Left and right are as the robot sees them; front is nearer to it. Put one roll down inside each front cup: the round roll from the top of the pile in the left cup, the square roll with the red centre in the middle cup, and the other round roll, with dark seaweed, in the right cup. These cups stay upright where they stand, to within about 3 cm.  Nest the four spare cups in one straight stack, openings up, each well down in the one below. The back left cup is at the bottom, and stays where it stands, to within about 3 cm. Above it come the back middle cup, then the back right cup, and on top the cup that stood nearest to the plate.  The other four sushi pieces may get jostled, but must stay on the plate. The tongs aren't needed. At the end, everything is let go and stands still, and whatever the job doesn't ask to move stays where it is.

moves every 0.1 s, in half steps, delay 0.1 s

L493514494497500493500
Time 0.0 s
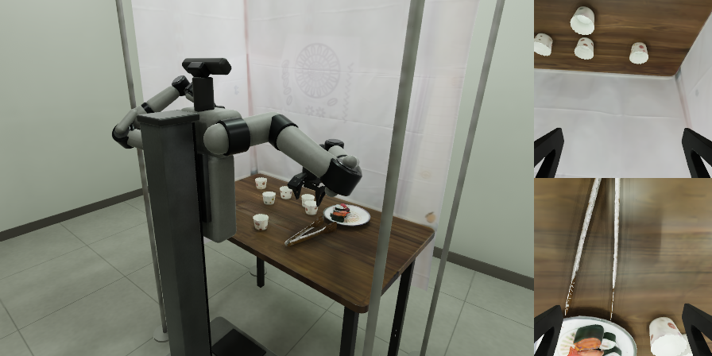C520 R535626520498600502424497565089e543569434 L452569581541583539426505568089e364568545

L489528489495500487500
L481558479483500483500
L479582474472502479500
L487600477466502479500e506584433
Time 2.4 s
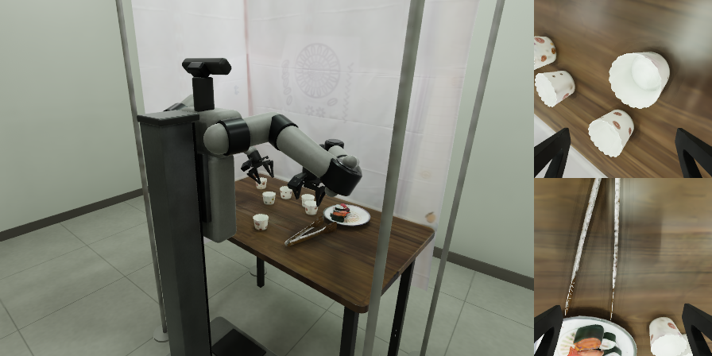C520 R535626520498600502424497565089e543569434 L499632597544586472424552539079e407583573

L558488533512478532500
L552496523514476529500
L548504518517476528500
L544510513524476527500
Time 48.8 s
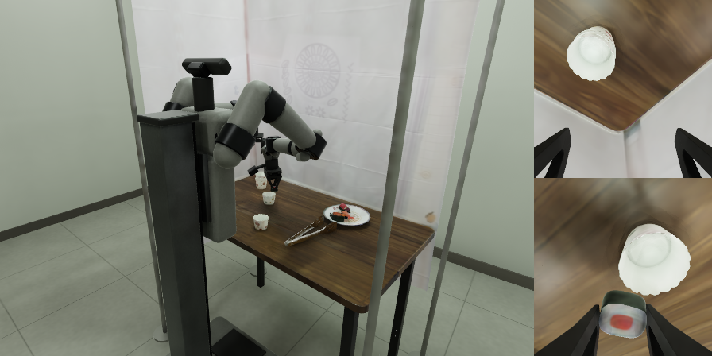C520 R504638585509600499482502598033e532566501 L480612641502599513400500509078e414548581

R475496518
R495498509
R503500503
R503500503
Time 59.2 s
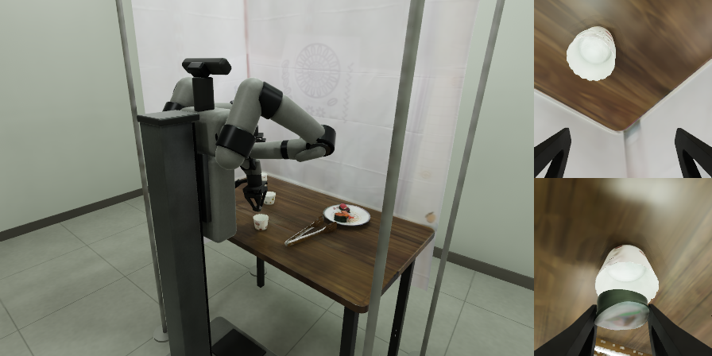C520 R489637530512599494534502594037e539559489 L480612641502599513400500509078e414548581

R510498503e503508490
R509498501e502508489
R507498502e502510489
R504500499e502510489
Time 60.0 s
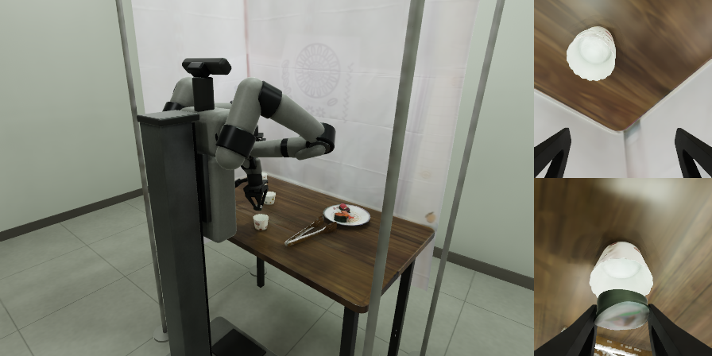C520 R490637531513599495534501594037e539558490 L480612641502599513400500509078e414548581

R507542495
R505548496
R499542492
R501534497
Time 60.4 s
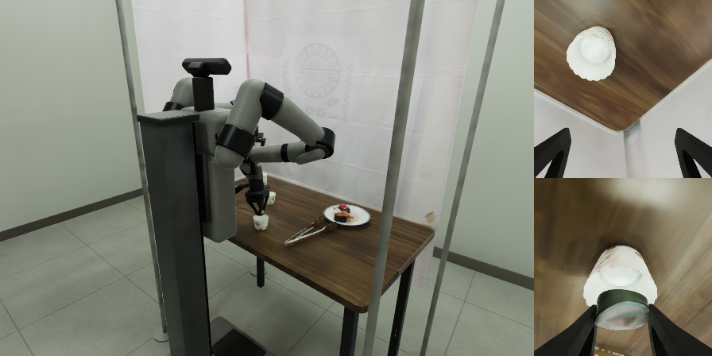C520 R491643530514599494535501594037e538562489 L480612641502599513400500509078e414548581

R500532496
R500524496
R500518496
R499510498501498502514
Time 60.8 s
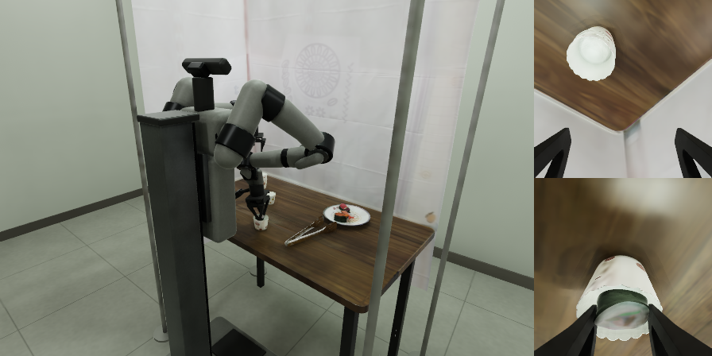C520 R491648530513599494535501594037e538565488 L480612641502599513400500509078e414548581

R499506496501498502506
R501504497
R499504498
R497504499
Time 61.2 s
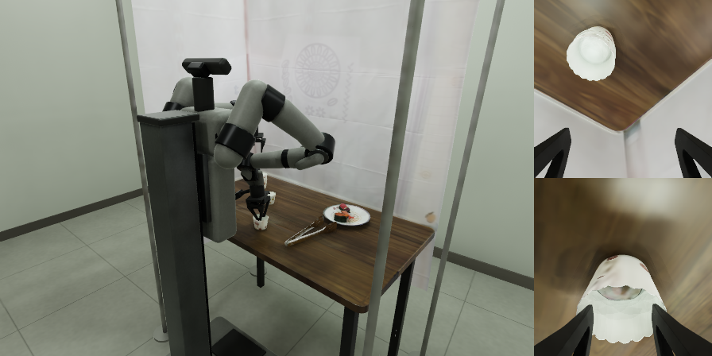C520 R492648530513599494535501594043e538565487 L480612641502599513400500509078e414548581

R497504499
hold
hold
hold
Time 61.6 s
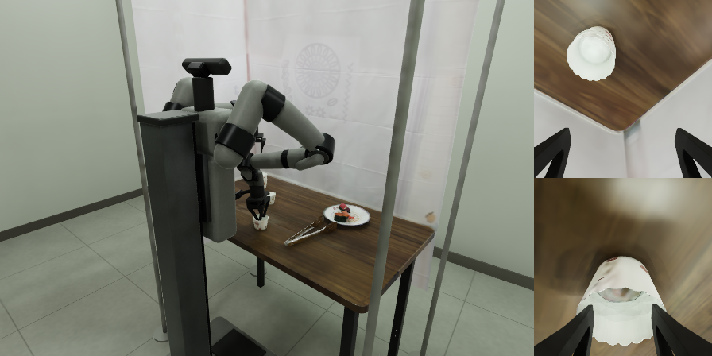C520 R492649530513599494534501594043e538565487 L480612641502599513400500509078e414548581

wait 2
R496474501500500500494
R494450502500500500494
R508430499
R525428492
R554434485497502499534
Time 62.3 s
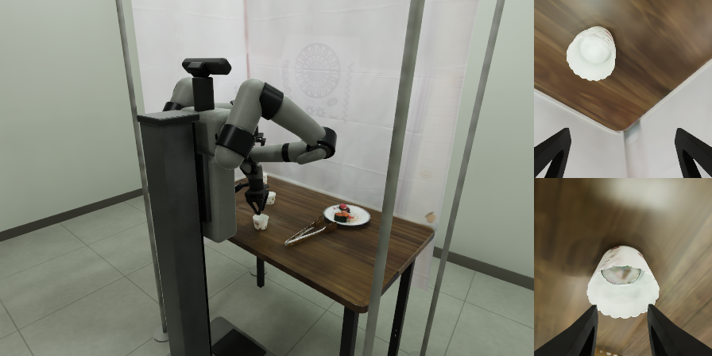C520 R491640530512599496533500594037e540559486 L480612641502599513400500509078e414548581

R571440479497502499534
R567454478497504497521
R549466483
R520482490
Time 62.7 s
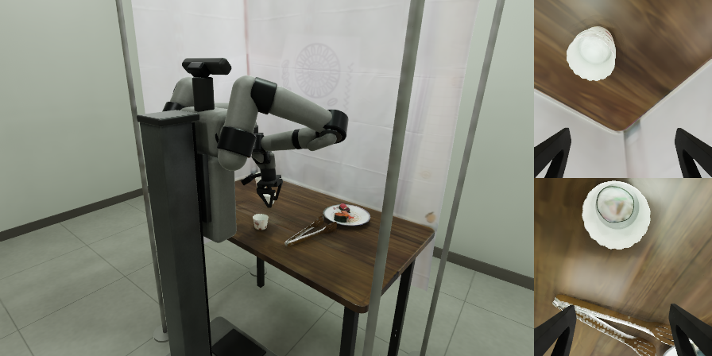C520 R503630527513599495534500594069e544546476 L480612641502599513400500509078e414548581

R507490495
R499496496e497486503
R497496497
R501494504
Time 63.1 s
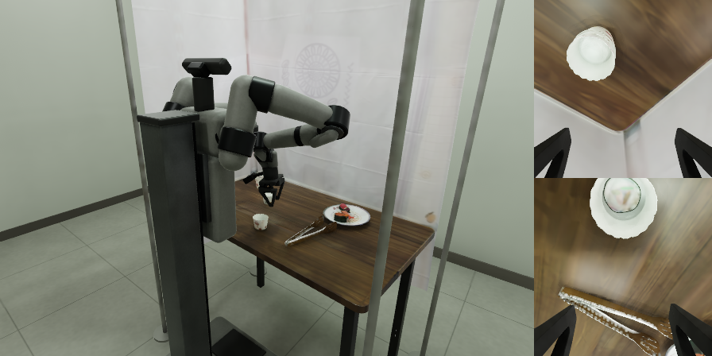C520 R504629525512599494534502594069e544543474 L480612641502599513400500509078e414548581

R503496503
R501498504
hold
hold
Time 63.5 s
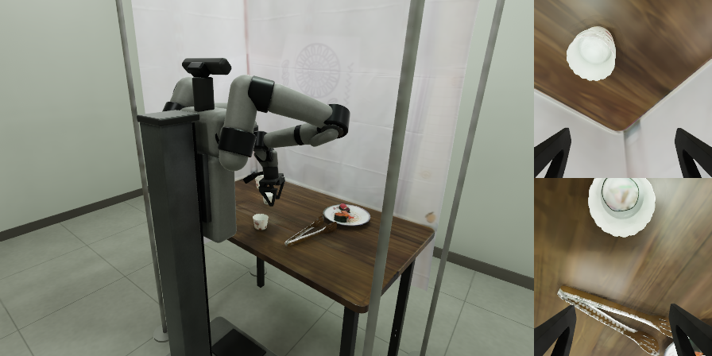C520 R505628526513599494534501594069e544542474 L480612641502599513400500509078e414548581

hold
hold
hold
hold
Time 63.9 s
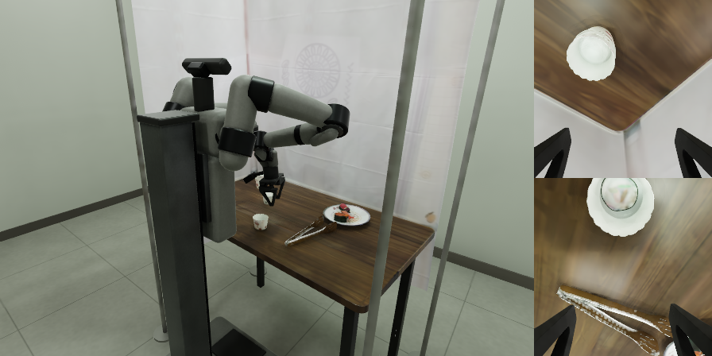C520 R505628526513599494534501594069e544542474 L480612641502599513400500509078e414548581

hold
hold
hold
hold
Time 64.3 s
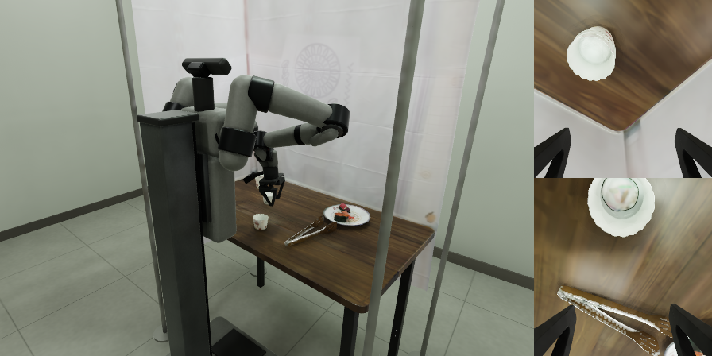C520 R505628526513599494535502594069e544542474 L480612641502599513400500509078e414548581

hold
hold
hold
hold
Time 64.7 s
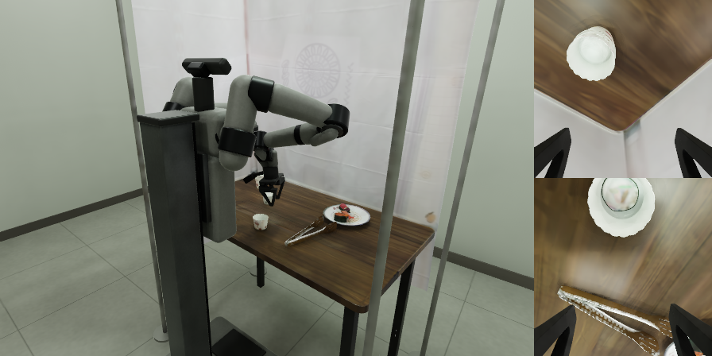C520 R505628526513599494535502594069e544542474 L480612641502599513400500509078e414548581

hold
hold
hold
hold
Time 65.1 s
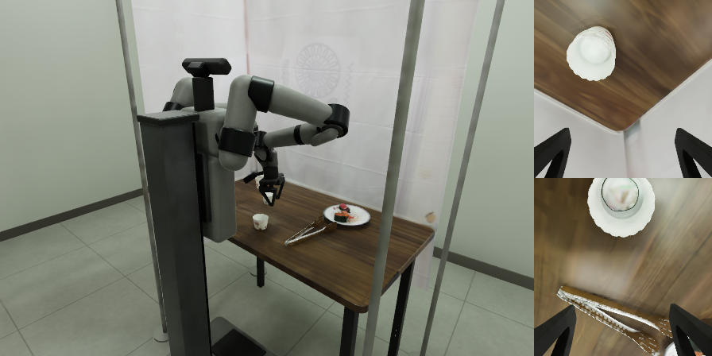C520 R505628526513599494535502594069e544542474 L480612641502599513400500509078e414548581

done
